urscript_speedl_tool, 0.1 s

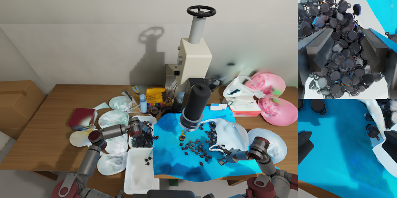R 534 1063 357, -2 95 30, 79 -17 59, 82. L -38 1068 588, 19 93 32, 84 1 -55, 36. Camera 1222, -1 75 66, 100 1 0

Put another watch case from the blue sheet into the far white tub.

speedl(in_tool([0.000, 0.000, 0.000, 0.00, 0.00, 0.00]), a=5) # right
rq_move(2) # right
speedl(in_tool([0.054, 0.203, 0.032, -0.45, -0.01, 0.95]), a=5) # left
rq_move(143) # left
